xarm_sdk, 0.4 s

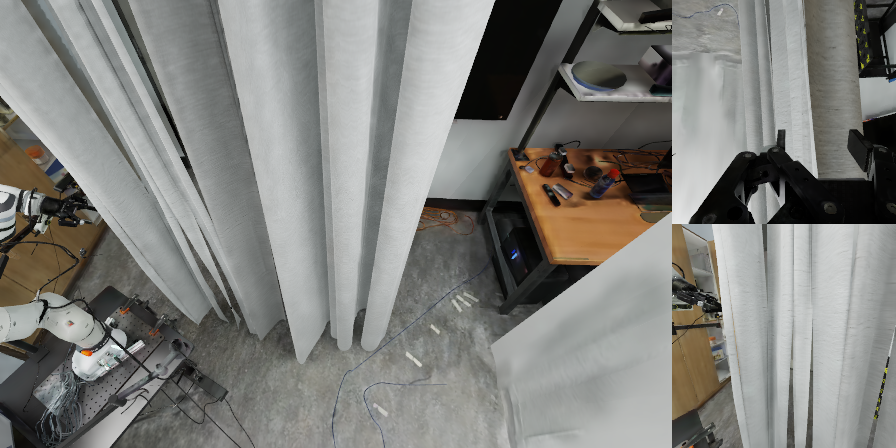R 346 198 1271, 48 -72 -50, 83 55 1, 63. Camera 111 -1111 2391, 51 30 -81, 50 -87 0
arm.set_servo_cartesian([345.8, 198.0, 1270.9, 179.3, 60.0, 122.8])
arm.set_gripper_position(609)

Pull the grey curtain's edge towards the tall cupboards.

arm.set_servo_cartesian([342.4, 205.8, 1275.9, 180.0, 59.8, 123.3])
arm.set_gripper_position(847)
